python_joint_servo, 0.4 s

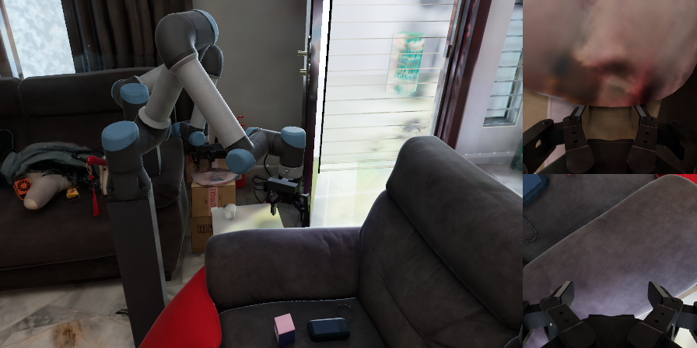R joints -214 -58 112 -142 -93 91, 521 -455 717, -5 -3 -100, -82 57 3, 85. L joints -157 -20 130 -200 -90 109, 284 516 451, 0 0 -100, -100 -7 0, 50. Camera 238 -1575 1467, 15 88 -46, 98 -17 0
right.servo_j([-3.736, -1.017, 1.960, -2.484, -1.625, 1.584])
right.gripper.move(0.085)
left.servo_j([-2.741, -0.348, 2.269, -3.496, -1.576, 1.902])
left.gripper.move(0.050)

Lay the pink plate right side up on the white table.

left.servo_j([-2.820, -0.342, 2.296, -3.528, -1.577, 1.824])
